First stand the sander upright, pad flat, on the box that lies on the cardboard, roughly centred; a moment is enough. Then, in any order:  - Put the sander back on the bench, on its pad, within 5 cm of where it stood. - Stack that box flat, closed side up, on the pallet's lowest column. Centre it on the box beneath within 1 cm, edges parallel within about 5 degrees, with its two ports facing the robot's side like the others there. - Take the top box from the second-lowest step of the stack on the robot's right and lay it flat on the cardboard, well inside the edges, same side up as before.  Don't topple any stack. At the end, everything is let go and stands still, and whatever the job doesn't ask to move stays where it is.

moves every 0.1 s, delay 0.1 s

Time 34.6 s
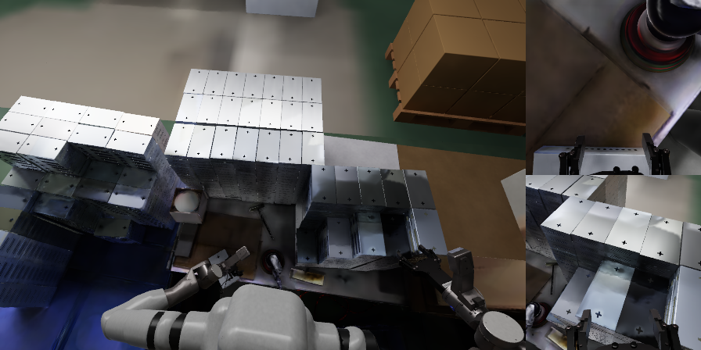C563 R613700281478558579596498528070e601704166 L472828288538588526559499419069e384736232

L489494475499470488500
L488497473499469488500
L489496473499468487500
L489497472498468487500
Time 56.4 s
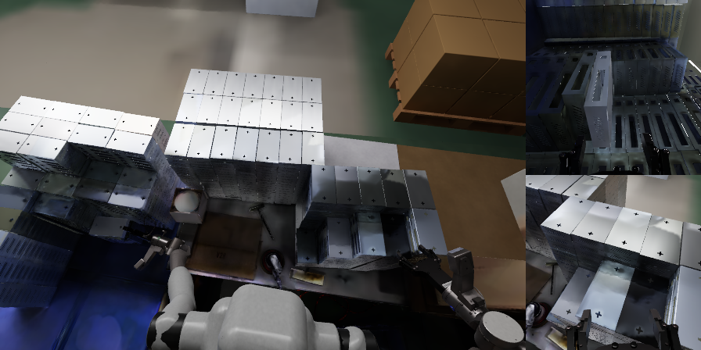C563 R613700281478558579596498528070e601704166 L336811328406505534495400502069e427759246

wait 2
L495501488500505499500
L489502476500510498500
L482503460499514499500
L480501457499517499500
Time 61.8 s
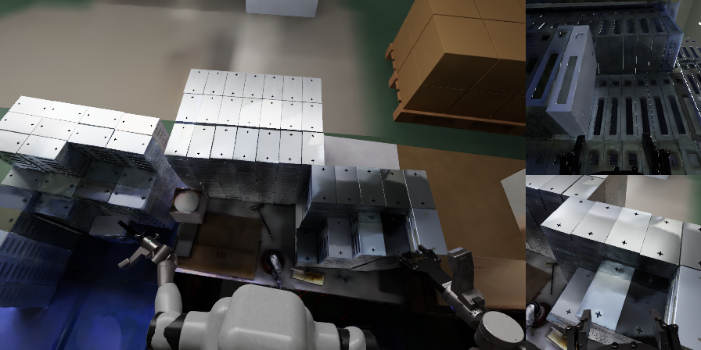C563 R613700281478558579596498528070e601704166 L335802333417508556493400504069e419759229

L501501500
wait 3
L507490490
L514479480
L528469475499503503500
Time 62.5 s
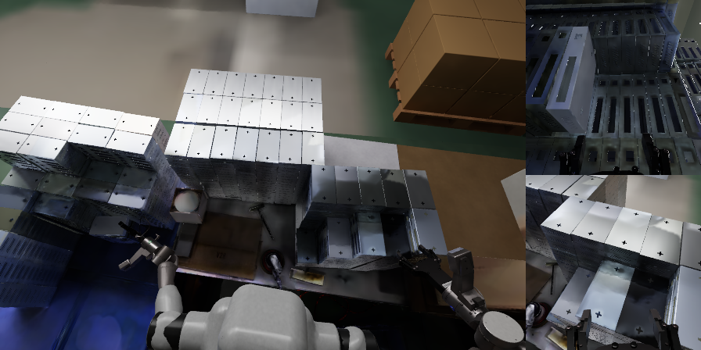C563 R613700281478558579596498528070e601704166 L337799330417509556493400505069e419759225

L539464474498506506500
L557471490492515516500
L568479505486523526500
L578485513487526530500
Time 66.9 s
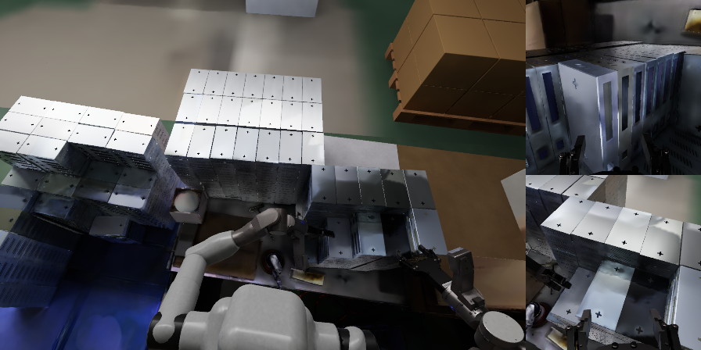C563 R613700281478558579596498528070e601704166 L567761306574567494434575505069e443739283

L508510501
L504511500
L502510499
L495507498e492497503
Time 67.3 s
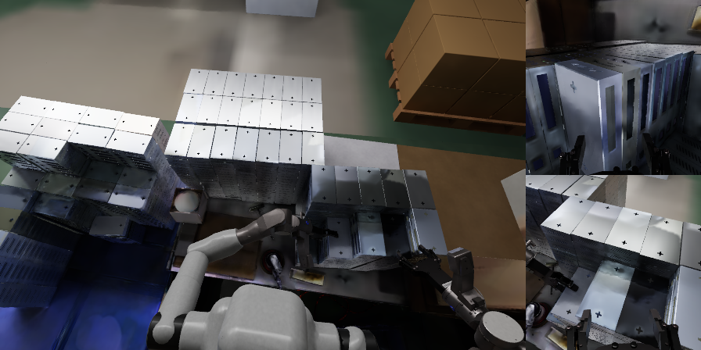C563 R613700281478558579596498528070e601704166 L571764306575566494434575505069e445737286

L489506498e486496504
L484506500
L483506501
L483506500
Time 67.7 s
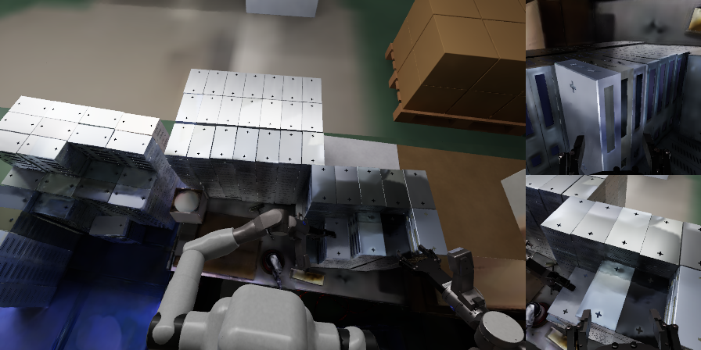C563 R613700281478558579596498528070e601704166 L568764306575566494435575505070e441736287

L484506500
L491500500500499499500
L496494500500499496500
L501494499499500487500e484508491
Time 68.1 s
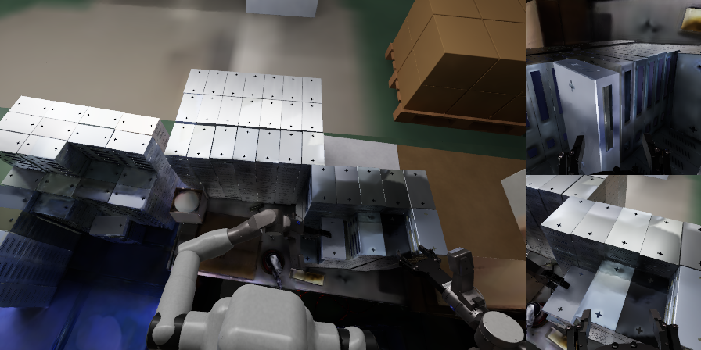C563 R613700281478558579596498528070e601704166 L563763306576565494435576505070e436737285

L503495499499500479500e480514484
L500503499498500479500
L500504497498500479500
L501503499498499479500
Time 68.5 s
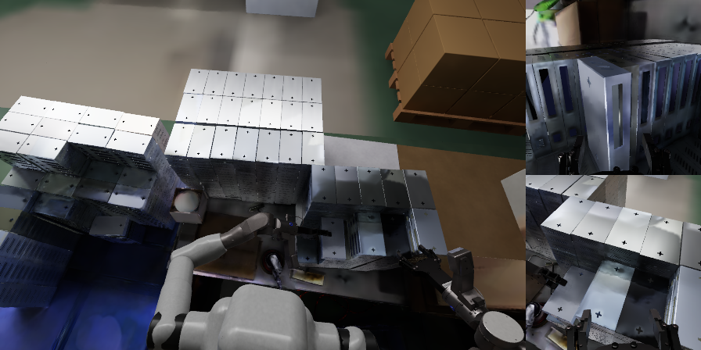C563 R613700281478558579596498528070e601704166 L565760306591540493460591504070e430742280

L501504498498500479500
L501504499498500483500
L501504500498500488500
L502502499499500494500
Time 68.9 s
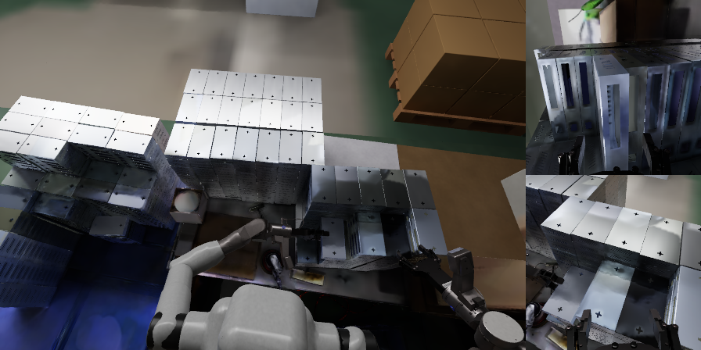C563 R613700281478558579596498528070e601704166 L565760307599514493486599502070e428747274

L501502498
L501500497
L501500498
hold
L501500498
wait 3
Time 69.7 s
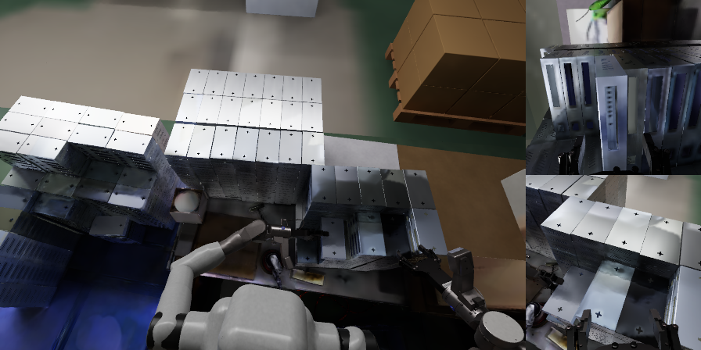C563 R613700281478558579596498528070e601704166 L565761306599511493489599501070e429748273

hold
L500499500500500500460
L500499500500500500460
L500499500500500500460
L500499500500500500461
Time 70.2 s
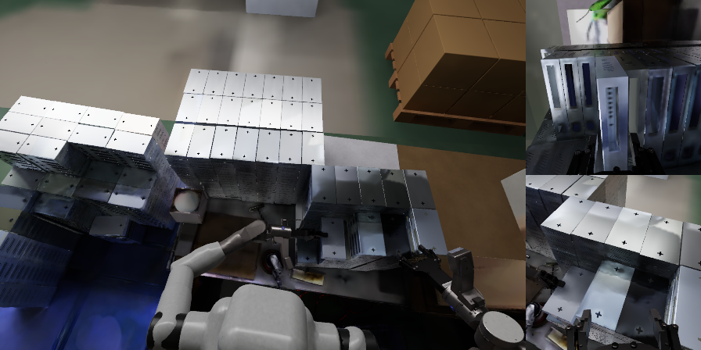C563 R613700281478558579596498528070e601704166 L566761306599511493489599501034e429748273

L500499501500500500471
L500499501500500500471
L500499501500500500471
hold
L490491501
L481482501
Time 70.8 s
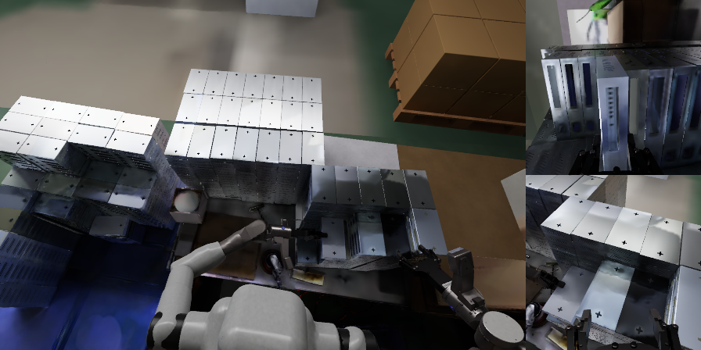C563 R613700281478558579596498528070e601704166 L565760306599511492489599501029e428747273

L464484503500498501490
L452489502500496501490
L440499503500495502490
L436504502500495503490
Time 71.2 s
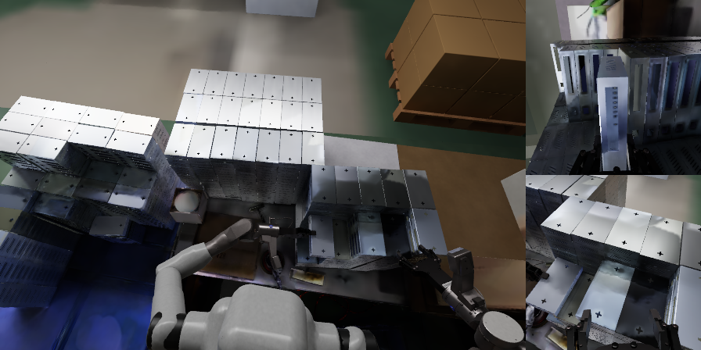C563 R613700281478558579596498528070e601704166 L550756308599513496487599500028e415745270

L436515503500494504490
L438522502499494504490e459487469
L441533502498495505490e466488470
L444537502498495505490
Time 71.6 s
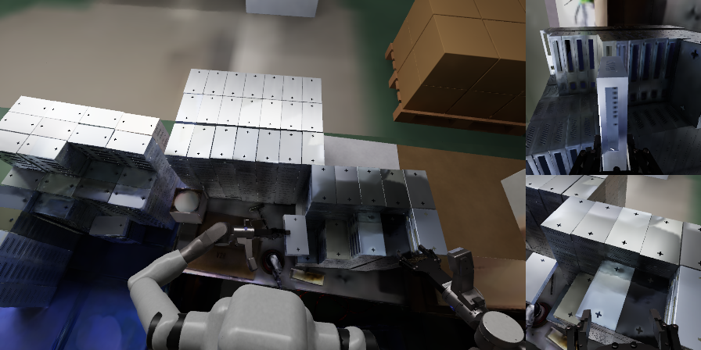C563 R613700281478558579596498528070e601704166 L525762310598519503481598499028e396740260

L446541503499495506490
L446543503499495506490
L446543503498495505490
L446543503498494505490
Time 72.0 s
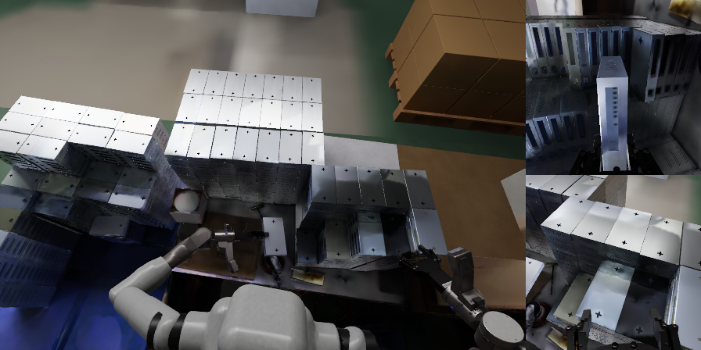C563 R613700281478558579596498528070e601704166 L504778312596526509474597497028e387735253

L446543503498494506490
L446543503498495506490
L446543503498495506490
L446544503498495506490e499501492
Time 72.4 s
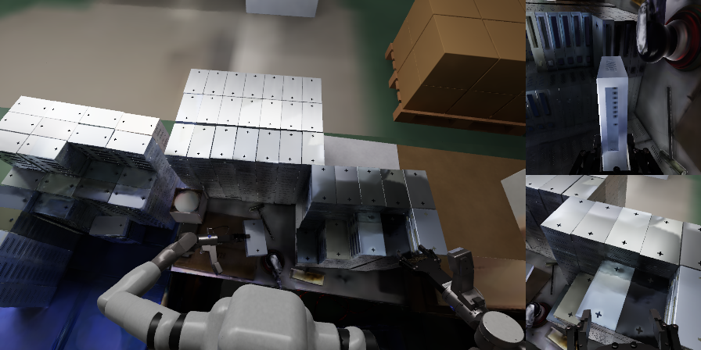C563 R613700281478558579596498528070e601704166 L483795314593534516467594494028e382732249

L446543503498495505490e501504493
L447542504499494505490
L457537503499495505490
L465532502498495504490
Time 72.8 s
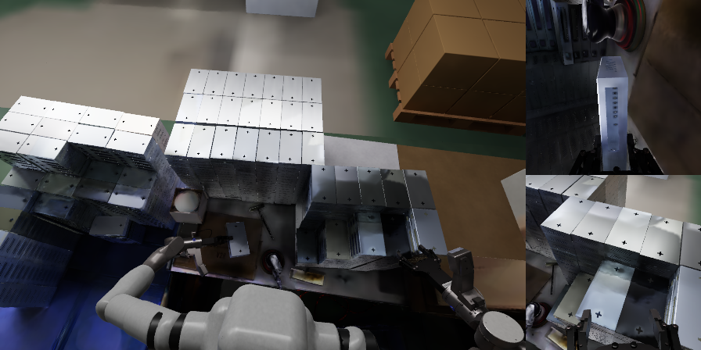C563 R613700281478558579596498528070e601704166 L462812316589541521460591490028e383732247

L479523502499497502490
L487519502
L495517502
L497518502
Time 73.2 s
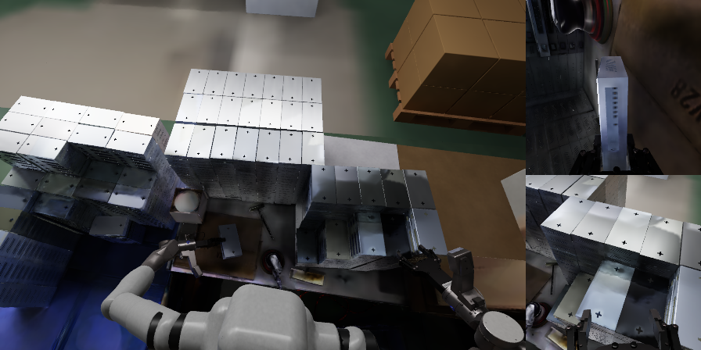C563 R613700281478558579596498528070e601704166 L453822316587544523457590488028e385735248

L499517502
L500516502
L500509502
L500502502
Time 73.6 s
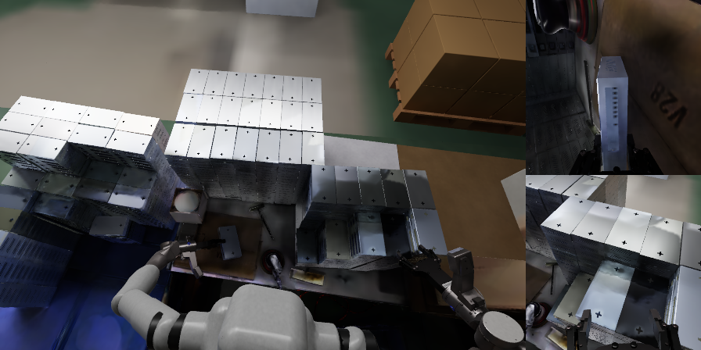C563 R613700281478558579596498528070e601704166 L453829316587544523458590488028e390739251

hold
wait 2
L498506501501500500523
L495512501501500500523
L490509498500499500520
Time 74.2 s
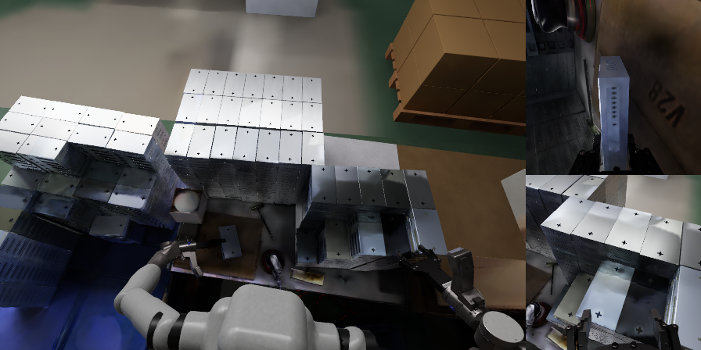C563 R613700281478558579596498528070e601704166 L452830317587544524458590489037e392740252

L486502497500499500505
L483500495
L482501494
L483491494500500500520
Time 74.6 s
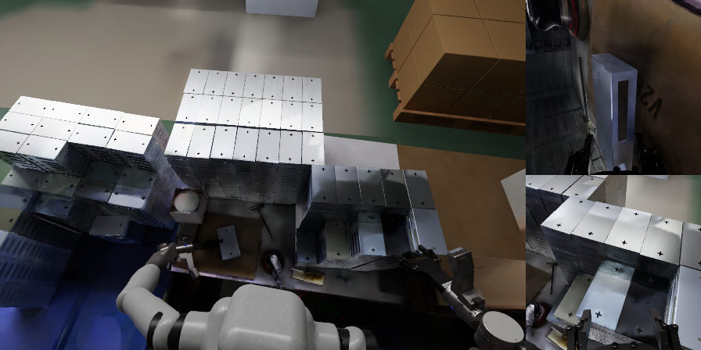C563 R613700281478558579596498528070e601704166 L447832316587543525458590489049e392740252

L484482494500500501520
L482466493499500500513
L482454492
L483459493
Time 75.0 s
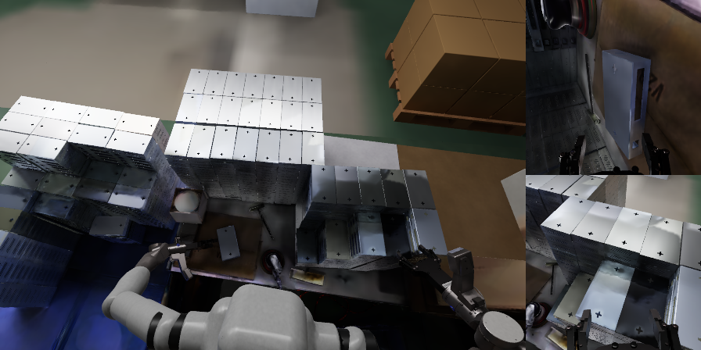C563 R613700281478558579596498528070e601704166 L440822314586544525458590488068e384734249

L488469493
L496485494
L499495497
L501500498
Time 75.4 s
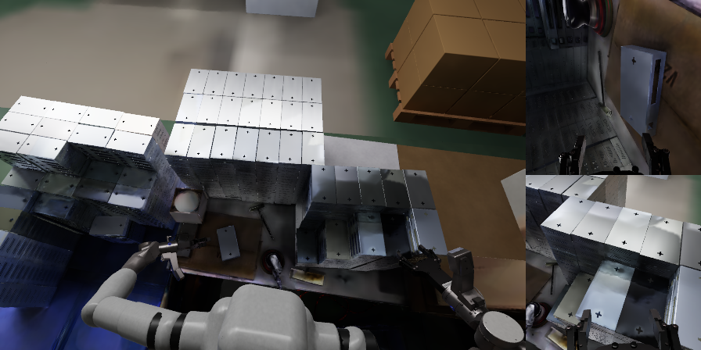C563 R613700281478558579596498528070e601704166 L436812313586544525458590488069e377725245

hold
hold
hold
hold
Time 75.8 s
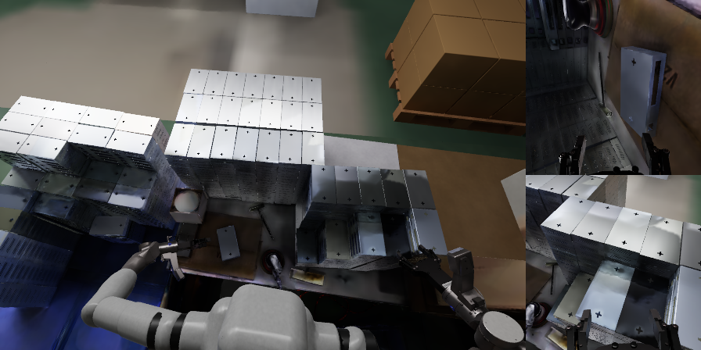C563 R613700281478558579596498528070e601704166 L436812313587544524458590488069e377725245

hold
hold
hold
hold
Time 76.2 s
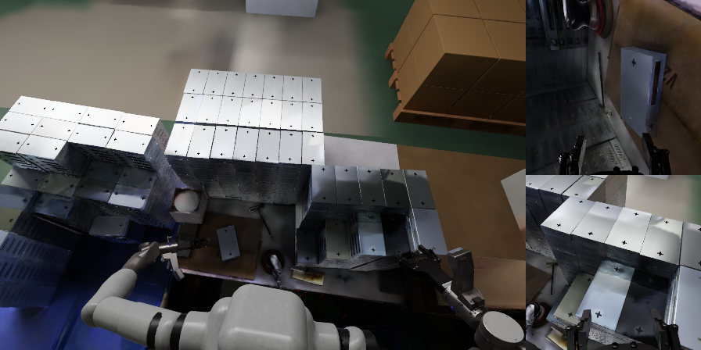C563 R613700281478558579596498528070e601704166 L436812313587544524458590488069e377725245

hold
hold
hold
hold
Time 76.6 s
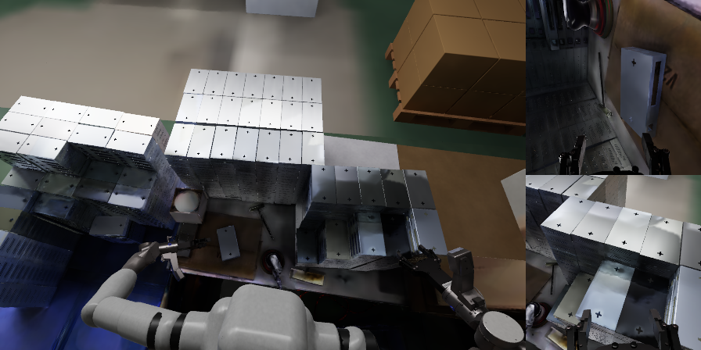C563 R613700281478558579596498528070e601704166 L436812312587544524458590488069e377725245

done
